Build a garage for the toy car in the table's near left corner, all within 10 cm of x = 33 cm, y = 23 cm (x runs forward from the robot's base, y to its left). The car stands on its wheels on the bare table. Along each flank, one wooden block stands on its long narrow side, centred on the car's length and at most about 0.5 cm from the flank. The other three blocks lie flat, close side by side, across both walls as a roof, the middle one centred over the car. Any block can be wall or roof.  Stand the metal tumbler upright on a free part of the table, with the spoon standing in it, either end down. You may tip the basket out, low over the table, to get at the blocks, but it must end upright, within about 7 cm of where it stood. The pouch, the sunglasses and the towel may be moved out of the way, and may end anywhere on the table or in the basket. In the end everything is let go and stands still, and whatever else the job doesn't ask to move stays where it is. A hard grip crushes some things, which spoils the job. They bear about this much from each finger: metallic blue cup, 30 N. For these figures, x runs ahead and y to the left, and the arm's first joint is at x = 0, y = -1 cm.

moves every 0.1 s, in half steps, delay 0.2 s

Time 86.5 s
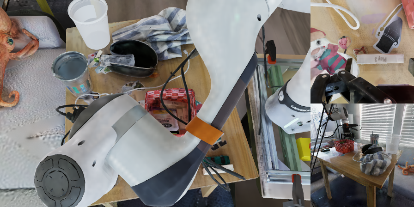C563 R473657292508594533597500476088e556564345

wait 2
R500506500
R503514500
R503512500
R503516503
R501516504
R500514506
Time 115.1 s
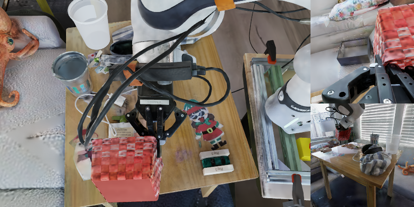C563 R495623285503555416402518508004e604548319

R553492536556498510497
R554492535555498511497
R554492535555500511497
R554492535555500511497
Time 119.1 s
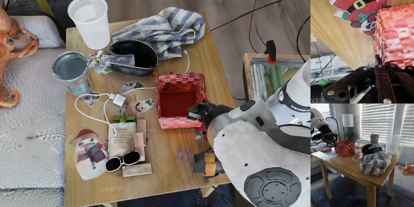C563 R526645326492570571401487501004e652604281

hold
hold
hold
hold
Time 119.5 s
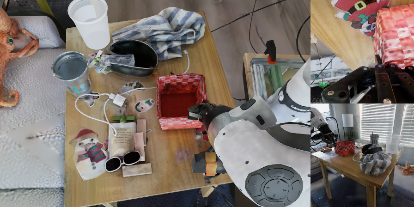C563 R526645326492570570401488501004e652603281

R500500500501502502540
R500500500501502502540
R500500500500502500540
R500500500500500500540
R500500500500500500540
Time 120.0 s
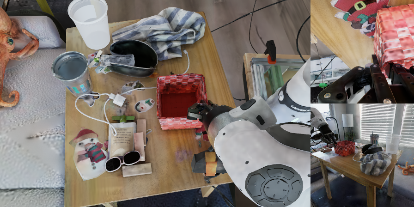C563 R526645326492570570401487502020e652603281

R500500500500500500533
R500500500500500500523
R500500500500500500513
hold
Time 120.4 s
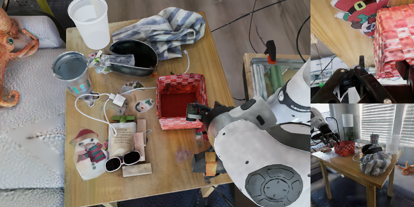C563 R526645326492570570401487502059e652603281

hold
hold
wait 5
R502486496
R501474489
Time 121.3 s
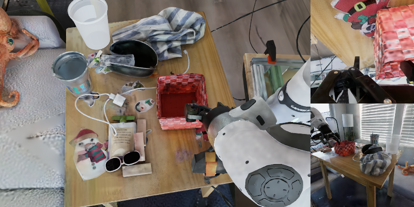C563 R526645325492571570401487502068e652603281

R502450477
R502430466
R479438460497476487500e493446514
R453456458493452477500e488420523
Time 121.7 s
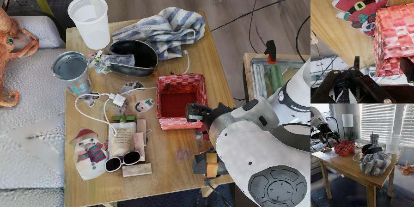C563 R527642324492571570401486502068e652603281

R436476457487434466500
R425490456481426463500
R421496452479422460500
R420500448476420457500
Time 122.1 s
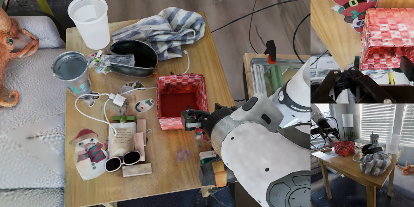C563 R520636317482574565403496478068e651597283

R420504445475418456500
R419504443473418457500
R416504443473416457500
R415504442473416457500
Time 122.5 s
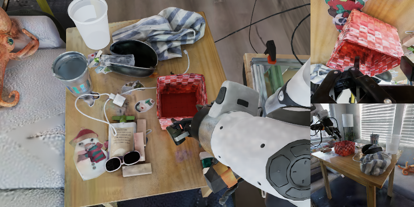C563 R510635312475581552416508447068e647584287

R413504443473416457500
R412504441473416457500
R411502440473416457500
R410504436473416460500
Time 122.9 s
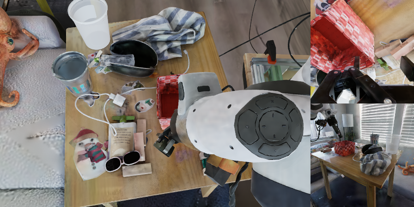C563 R500635306475591534445516418068e636567295

R410508433472414461500
R411508431472414461500e310414668
R420510435471422464500e323442644
R437498443472438471500
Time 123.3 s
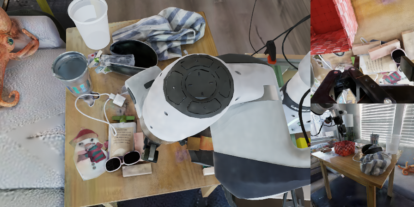C563 R489637300484597519484516403068e616553308

R441486448472440474500
R459480459480452483500
R474506467489468491500
R489534475496482495500
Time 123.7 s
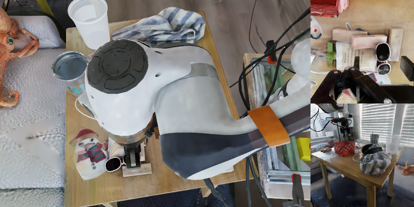C563 R479640295497600504516504401068e596549320

R496544480500488500500
R495546485501492502500
R491540489501494504500
R488532492500496506500
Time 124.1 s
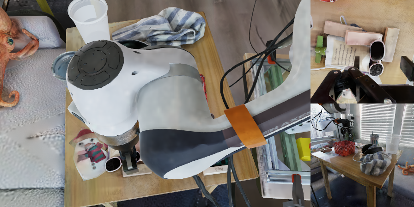C563 R478644292502600500524499403068e591550319

R488520492500496506500
R488508492498496504500
R489500491497494505500
R489496491497494505500
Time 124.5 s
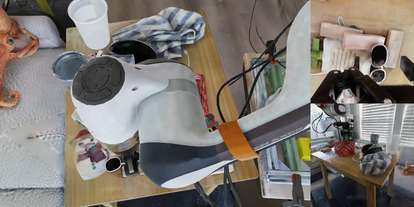C563 R478649292502600501525501403068e590552316

R489496491497494505500
R491496489497496505500
R492496491497496505500
R496496493
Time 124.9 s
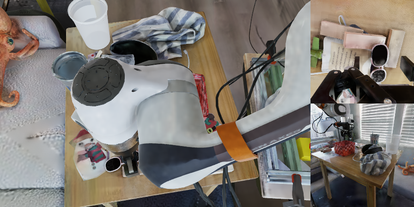C563 R478650292501600501526501403068e590552315

R500498494
R503498497
R506498498
R504498499
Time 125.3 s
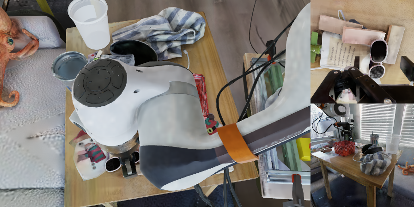C563 R476650291499600501527501404068e590552315

R504498499
hold
hold
hold
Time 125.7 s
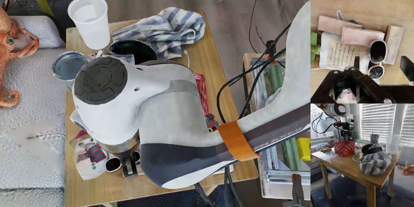C563 R477649291499600500527500404068e590552316

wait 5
R501506504
R501514504
R503520503
R503522503
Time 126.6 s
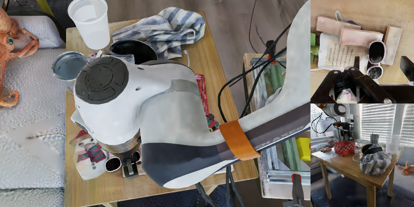C563 R477650291499600499527499404068e591551317

R500524500
R497524500
R497524500
R494526500
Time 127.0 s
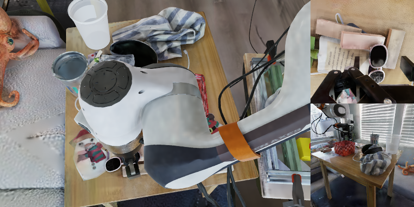C563 R478652291499600500527500404068e591551316

R493522501
R492524499
R490524501
R490522501
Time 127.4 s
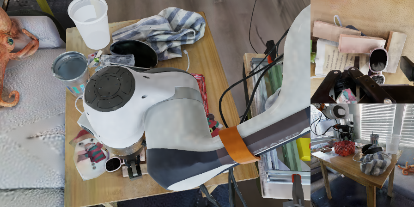C563 R479655291499600500527500404068e591552316

R490516501
R490512501
R489510499
R489508499
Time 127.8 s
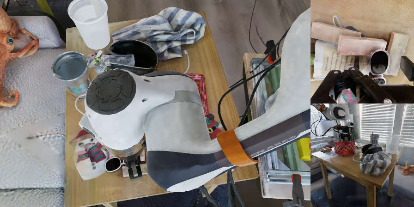C563 R479656291499600500527500404068e590552315

R490508501
R490506501
R492504499
R493500498
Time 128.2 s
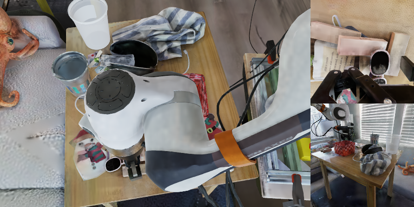C563 R479657291500600499527500404068e590553315

R495496497
R497496497
R500496497
hold
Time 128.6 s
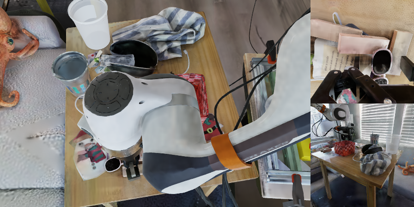C563 R477658291499600500527500404068e589553313

R504498502
R504500502
R504500502
R506500500
R506500500
R506500500
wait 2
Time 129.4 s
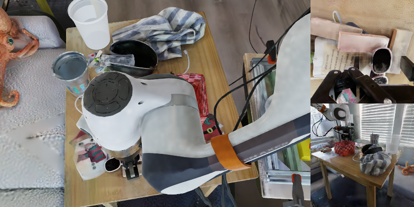C563 R477658291499600500527500404068e589553313

hold
hold
R502498499502500499460
R502498499502500499460
R500498500500500500460
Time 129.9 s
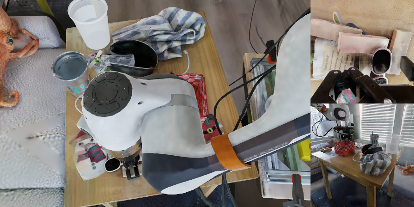C563 R477658291499600500527500404067e589553313

R500498500500500500460
R500500500500500500460
R500500500500500500466
R500500500500500500470
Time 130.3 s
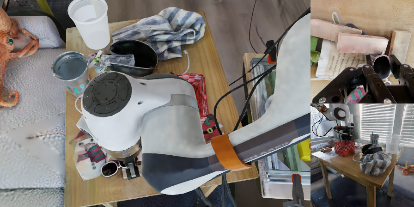C563 R478658291500600500527500404032e589553313

R500500500500500500470
R500500500500500500470
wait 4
R494460500
R487422498500500503490
R458420491498502513490
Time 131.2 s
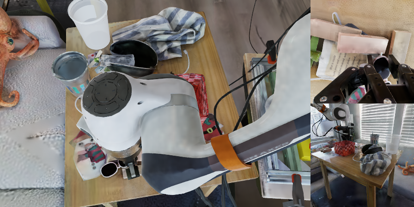C563 R478657291500600500527500404030e589553314

R434432485494502521490
R430458484494504524490
R417492484495504528490
R414514480494504529490
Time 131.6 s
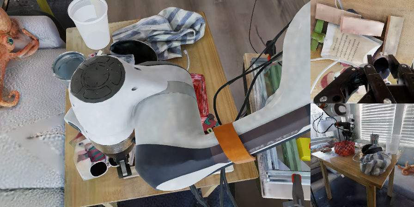C563 R472647289495600498528499404030e589553315

R414528480495502528490
R434526488499500520490
R454536495502500514490
R468538496502500509490
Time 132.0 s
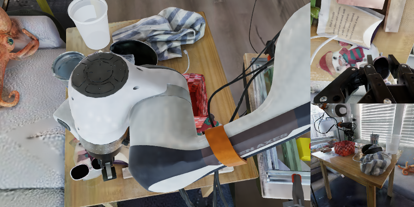C563 R461648286482598493526498404030e587554313

R476540497502498509490
R479538500501498507490
R482534500501498507490
R483530502501500507490e493520474
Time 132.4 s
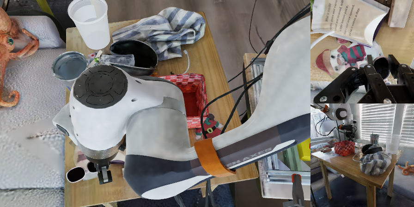C563 R459652286480598494526499404030e585557311

R486528502501500507490e496518477
R487528503502498506490
R487528506502498506490
R488524505502498506490
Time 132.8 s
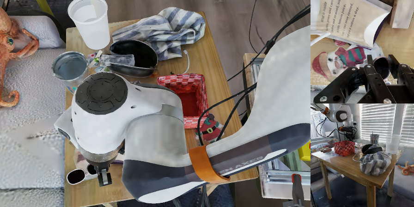C563 R458656285480598494526499403030e584558308

R487516503501500507490
R487512503501500507490
R489508502500498506490
R490506504
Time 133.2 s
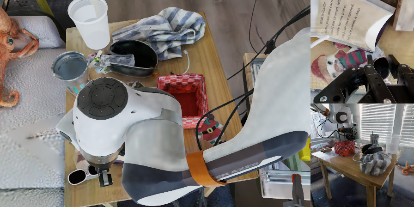C563 R458658286480598494526500403030e584559307

R490506504
R491506502
R494506502
R497504500
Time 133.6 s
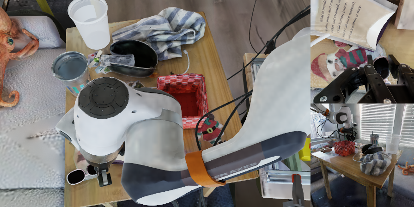C563 R457659286479597494527500404030e584560307

hold
hold
hold
hold
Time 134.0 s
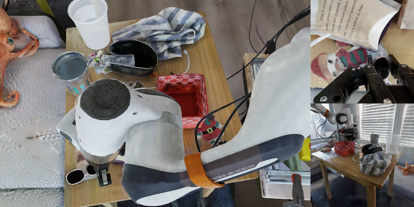C563 R457660286478597494527500404030e584560306

R500498500500500500540
R500498500500500500540
R500498500500500500540
R500498500500500500540
R500498500500500500540
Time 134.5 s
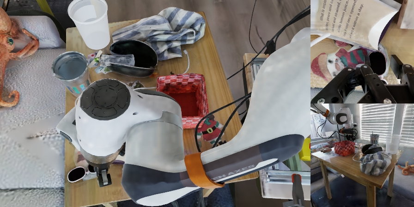C563 R457660286477597494527500404044e584560306

R500498500500500500531
R500498500500500500521
R500498500500500500511
hold
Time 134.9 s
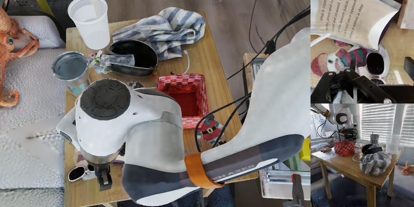C563 R457660286477597494527500404082e584560306

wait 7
R503484500
R504472502
R510448502
R517428501
